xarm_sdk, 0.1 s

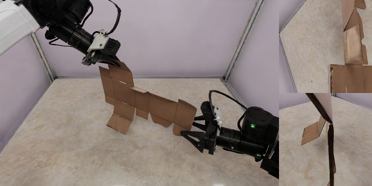R 217 -154 174, 51 83 -23, 84 -53 -4, 60. L 333 75 346, 7 -76 -65, -71 42 -56, 0. Camera -86 4 580, 76 0 -65, 0 -100 0
right.set_servo_cartesian([217.4, -153.8, 174.1, -171.0, -76.4, 49.0])
right.set_gripper_position(538)
left.set_servo_cartesian([333.4, 74.6, 346.0, -139.0, -30.9, -144.2])
left.set_gripper_position(4)

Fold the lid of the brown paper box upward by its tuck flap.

right.set_servo_cartesian([234.8, -134.1, 203.2, -170.1, -81.7, 46.9])
right.set_gripper_position(543)
left.set_servo_cartesian([333.4, 74.6, 345.9, -139.0, -30.9, -144.2])
left.set_gripper_position(0)
